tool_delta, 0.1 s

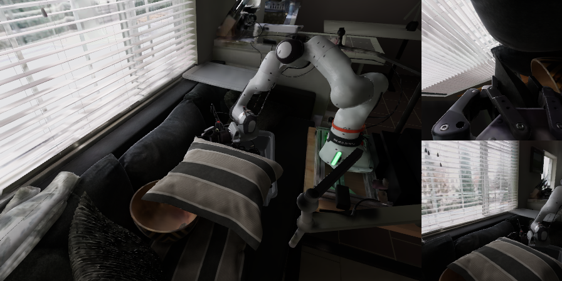R -56 766 1026, -90 -9 -43, 11 90 -42, 48. Camera 1080, 0 59 81, 100 0 0

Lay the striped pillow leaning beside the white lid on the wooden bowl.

R496497500499500502467
